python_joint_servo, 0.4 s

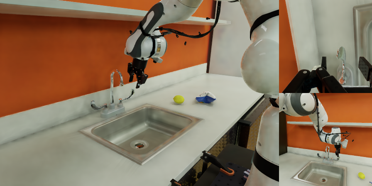R joints -31 38 8 -95 -3 157 -108, 720 -310 253, 40 -12 -91, -91 10 -41, 59. Camera -19 498 526, 63 -72 -29, -75 -66 0
arm.servo_j([-0.539, 0.667, 0.141, -1.665, -0.045, 2.744, -1.893])
arm.gripper.move(0.059)

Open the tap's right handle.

arm.servo_j([-0.532, 0.735, 0.134, -1.631, -0.055, 2.775, -1.888])
